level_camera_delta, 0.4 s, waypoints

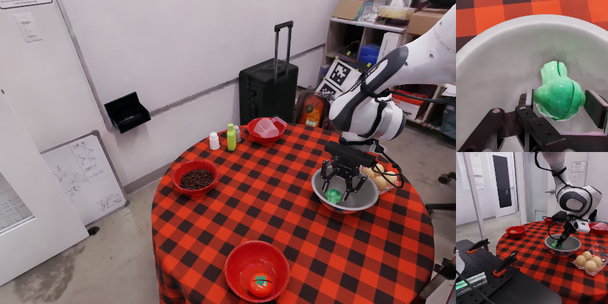R 308 667 605, -29 90 -33, -75 0 66, 53. Camera 709, -3 62 79, 100 5 0

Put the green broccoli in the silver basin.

R499499499500500500466
